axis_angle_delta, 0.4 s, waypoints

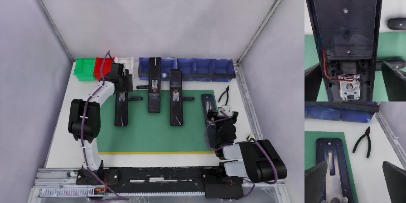R 319 -330 115, 98 -22 -4, -20 -95 22, 85. L 472 208 75, 57 -6 -82, -1 -100 7, 85. Camera -104 50 972, 48 -1 -88, -1 -100 1

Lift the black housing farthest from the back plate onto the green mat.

right position: 0.0 0.0 0.0
left position: -0.5 0.5 -1.0; rotation: 0.89 0.26 0.36 1.9
